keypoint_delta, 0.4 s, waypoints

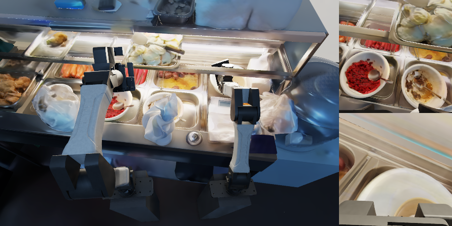R 305 841 801, 8 45 89, 95 -31 8, 19. L -198 556 492, -2 67 74, 100 -3 5, 74. Camera 842, -2 83 55, 100 2 0

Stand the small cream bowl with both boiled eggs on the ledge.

R500506496495518490503515494 L500500500500500500500500500
